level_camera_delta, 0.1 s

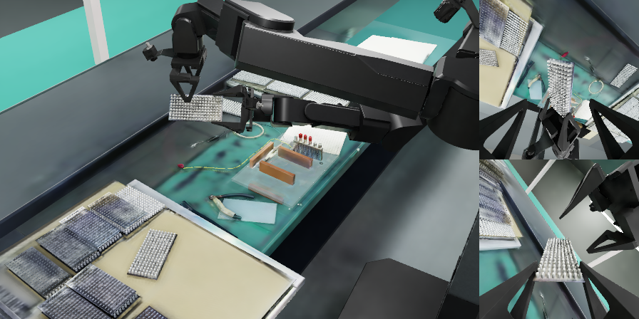R -57 678 1091, -100 -1 7, 5 -75 66, 67. L -120 623 1099, 0 100 0, 8 0 100, 99. Camera 892, 0 61 79, 100 0 0

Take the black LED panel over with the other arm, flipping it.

R500506501451501502489 L500500500500500500501
